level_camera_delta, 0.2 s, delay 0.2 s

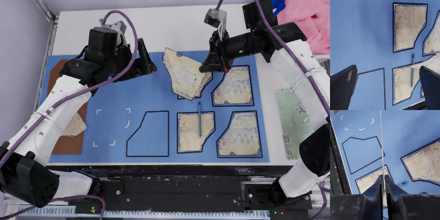R 72 625 354, -87 49 9, 32 42 85, 2. L -120 661 369, 38 73 57, 90 -45 -2, 88. Camera 849, -6 94 33, 100 7 0

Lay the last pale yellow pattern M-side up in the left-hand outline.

R483502477547479494498 L480521504454476499501
